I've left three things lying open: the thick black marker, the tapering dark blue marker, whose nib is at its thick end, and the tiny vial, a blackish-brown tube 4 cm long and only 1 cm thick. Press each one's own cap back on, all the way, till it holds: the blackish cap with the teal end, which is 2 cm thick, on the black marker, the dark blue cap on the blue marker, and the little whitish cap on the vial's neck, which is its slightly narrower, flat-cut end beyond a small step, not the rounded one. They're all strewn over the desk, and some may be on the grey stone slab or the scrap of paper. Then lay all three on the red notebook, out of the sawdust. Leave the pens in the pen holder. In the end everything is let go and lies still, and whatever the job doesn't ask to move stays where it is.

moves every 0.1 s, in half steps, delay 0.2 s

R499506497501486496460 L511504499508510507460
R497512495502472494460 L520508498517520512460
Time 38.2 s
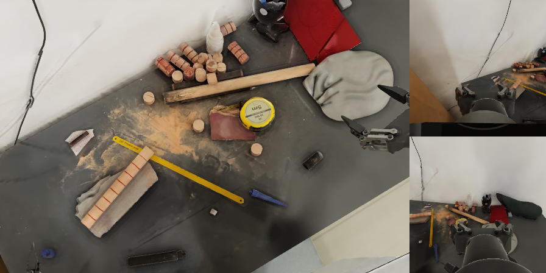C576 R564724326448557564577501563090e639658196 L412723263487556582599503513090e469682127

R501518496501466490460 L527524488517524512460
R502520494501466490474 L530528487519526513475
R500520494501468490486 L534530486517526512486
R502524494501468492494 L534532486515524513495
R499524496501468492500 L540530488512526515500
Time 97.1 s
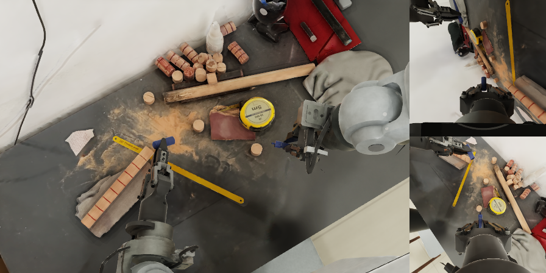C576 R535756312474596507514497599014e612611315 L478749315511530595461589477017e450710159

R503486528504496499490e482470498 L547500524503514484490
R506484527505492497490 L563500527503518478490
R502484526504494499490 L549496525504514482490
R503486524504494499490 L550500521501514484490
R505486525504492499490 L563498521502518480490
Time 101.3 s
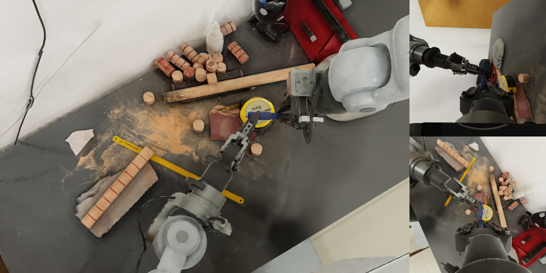C576 R530748325475597508499492600014e602599315 L523746327555508583498600492017e452720182

R486500498 L516504497e491500508
R482498496 L520502496e491500510
R478498495 L523502495
R479496493e484494503 L521500492
R480494491e487494502 L520498492
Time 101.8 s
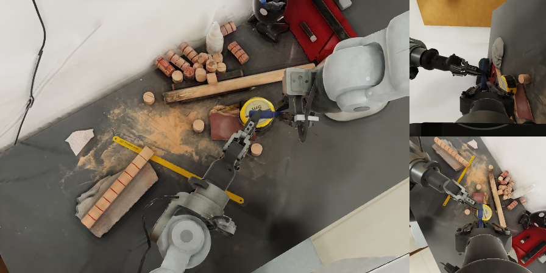C576 R530749326477597508499491600014e600599316 L523747328553509584497600491017e451720183

R487494494501496504490 L513498492
R492494493501496504490 L509498492
R496496492 L504498493
R496496494 L502498494
R499496496 L499498496
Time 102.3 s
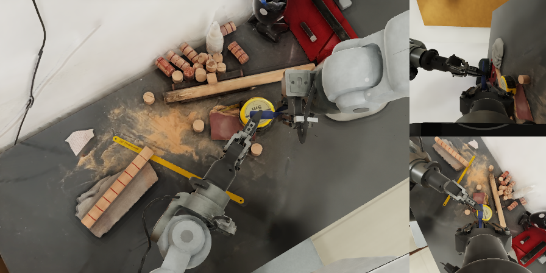C576 R530749325477597509498491600014e599598316 L523747327554509584497600491017e451720183

R501498496 L497500497e482496504
R503498497 L497500497e484496505
hold
R503500497
R503502499 L499504497
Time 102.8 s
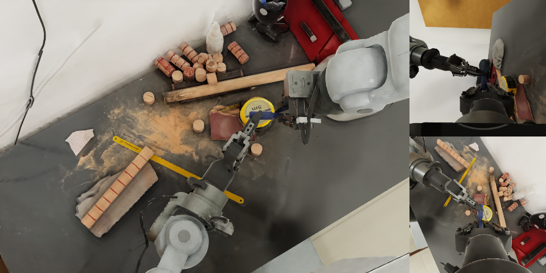C576 R530748325475596509498491600014e600598315 L523746327555508583498600492017e449720184

L499504497
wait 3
R498500499 L503502499
R494500500 L506502500
R496500499 L504502501498500499517
R500500500 L500500500500500500517
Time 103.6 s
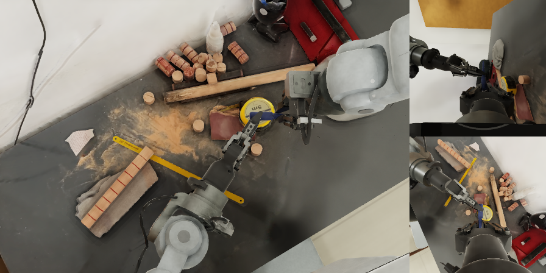C576 R530748324475597508498491600014e600598315 L523746326555509583498600491017e448719183

L491496489500500500514
L485490476501500498505
R520492511499508502490 L479480468
R543486523499516502490 L478470465
R554486541501528503490 L480462466
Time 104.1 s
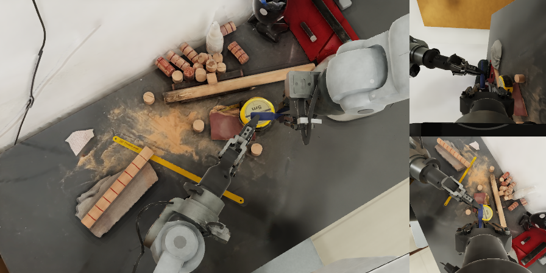C576 R532748325475597509499491600014e602598314 L520747322555510583497599490033e446718180

R550488552501536503490 L483460469
R530492537502526501490 L489470482
R524494544504524501490 L490472486
R529496554501532503490 L490472484
R536500569501538503490 L493478489
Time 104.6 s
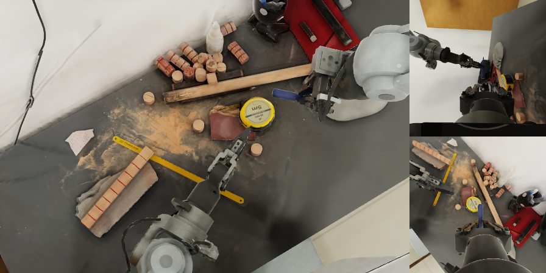C576 R542746335477596515522490597014e611598309 L516741315555510583498599490033e441714173

R533502572504538501490 L499486497
R519502544502524501490 L502492501
R514506540501522503490 L502494501
R520510555501532503490 L501494503
R515508545502522501490 L501492503
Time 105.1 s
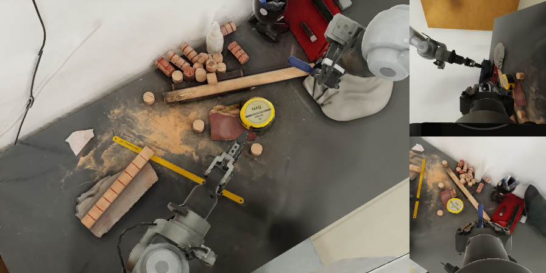C576 R549746349481596522548489587014e614601309 L515739314555510583498599490033e440713171

R511510544500520500490e482506515 L501494503
R516516554500530500490e479510520 L499496502
R513512551502522501490 L500498500
R510516547502520501490
R511524556502528501490
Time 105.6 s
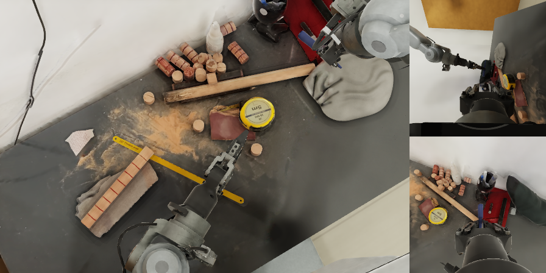C576 R554749362486595527567489573014e613605312 L515738314555509583498600490033e440713171

R510522552502524501490
R507530549500520500490
R507538555500522500490
R505542561502522501490
R503546549502514501490
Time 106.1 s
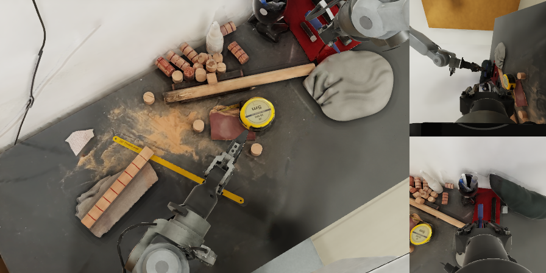C576 R558755375492595530582489557014e608611317 L515738314555509583498600491033e440713171

R498546537
R496542524
R494528517
R492524510
R491522510
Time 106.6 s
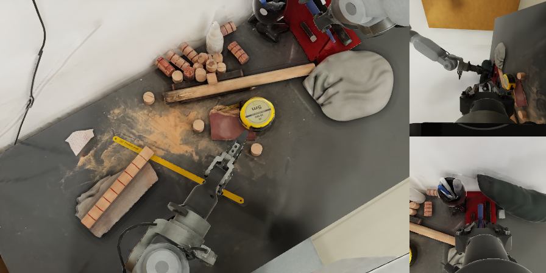C576 R559765384494595532585488551014e601618323 L515738314555509583498600491033e440713171

R491522508
R492518506
R491514503
R491508501
R491508501
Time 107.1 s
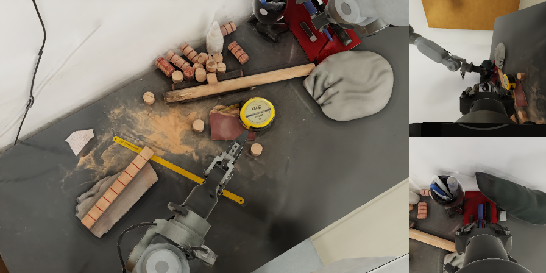C576 R559769387494595532585488551014e599621324 L515738314555509583498600491033e440713171

R489510501
R489514501
R489512501
R491506501499502502514
R492502499499502502508
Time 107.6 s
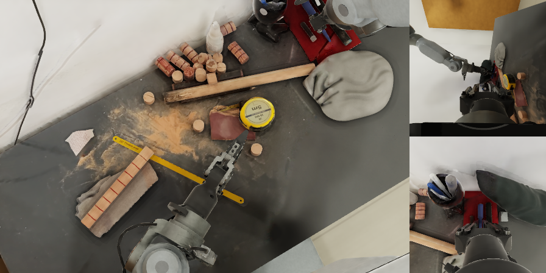C576 R558771387494595532585488551014e597623325 L515738314555509583498600491033e440713171

R492500499500500500506
R494502500
R492502497
R496500499
hold
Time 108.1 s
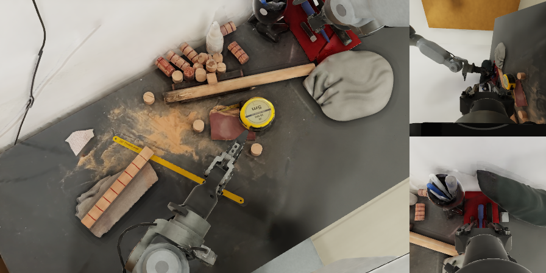C576 R558772387494595532585488551022e597623325 L515738314555509583498600491033e440713171

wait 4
R501480490
R504458482
R514434471
R521422463
R521420456
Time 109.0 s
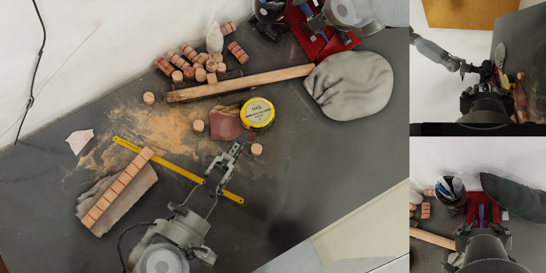C576 R558765383494595531585488551022e601618322 L515738314555509583498600491033e440713171

R521424454
R520438458e567470450
R518450464e557478456
R511472480
R506490496
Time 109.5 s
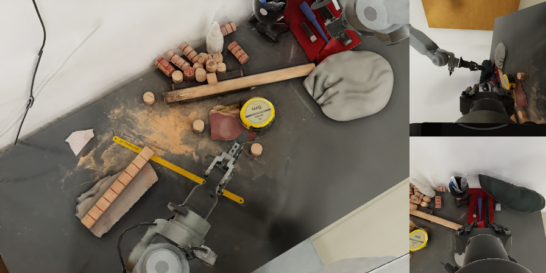C576 R562749372494595531585488551022e613609313 L515738314555509583498600491033e440713171

R504500501
R504500499
R504500499
R504502499
R504502499
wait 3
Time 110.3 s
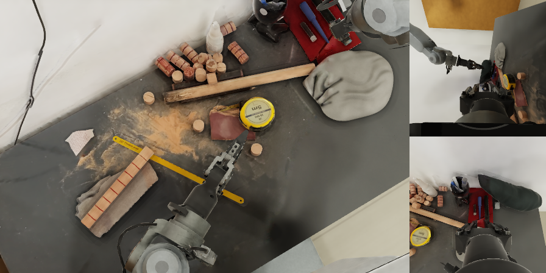C576 R563747372494595532585488551022e616608311 L515738314555509583498600491033e440713171

hold
hold
hold
hold
hold
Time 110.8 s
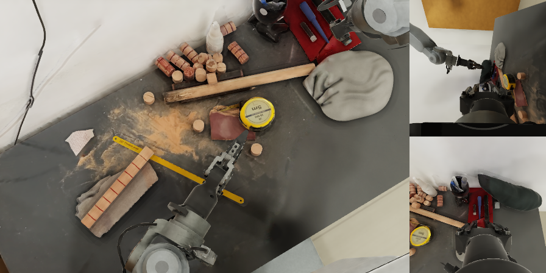C576 R563747372494595532585488551022e616608311 L515738314555509583498600491033e440713171

hold
hold
hold
hold
hold
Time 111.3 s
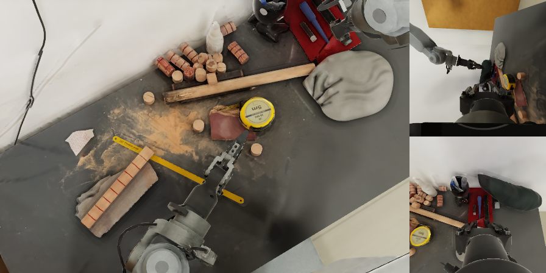C576 R563747372494595532585488551022e617608311 L515738314555509583498600491033e440713171

hold
hold
hold
hold
hold
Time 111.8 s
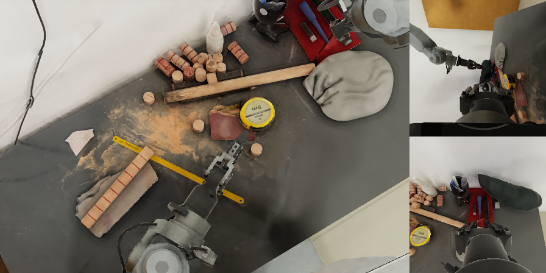C576 R563747372494595532585488551022e617608311 L515738314555509583498600491033e440713171

done
